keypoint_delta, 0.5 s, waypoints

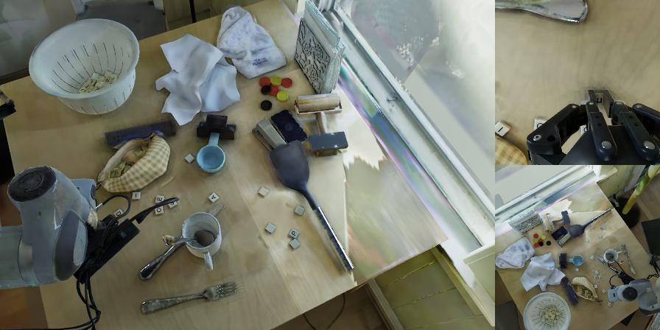R -323 881 226, -1 100 -4, -66 -4 -75, 17. Camera 897, 1 89 45, 100 -1 0

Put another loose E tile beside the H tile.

R498501512493498503509501519
